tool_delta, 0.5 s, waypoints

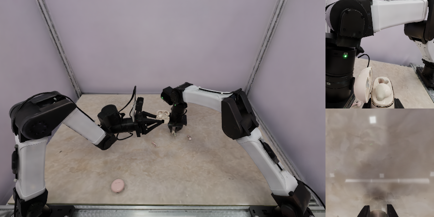R 50 614 566, -12 99 3, 99 12 -7, 18. L -22 453 470, 99 -10 9, 7 -18 -98, 23. Camera 642, -1 64 77, 100 1 0

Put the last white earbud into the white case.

R531500395507544489497 L500500500500500500494
